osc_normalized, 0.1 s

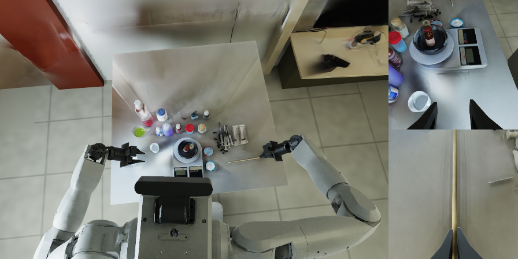R 388 -400 30, -17 65 -74, 98 19 -6, 5. L 339 192 188, 2 -79 -62, -100 -2 -1, 34. Camera 80 -46 1426, 31 0 -95, 2 -100 0

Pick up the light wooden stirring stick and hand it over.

[-0.016, 0.105, 0.071, 0.000, -0.001, -0.019, 1.00, 0.000, 0.000, 0.000, 0.000, 0.000, 0.000, 0.26]
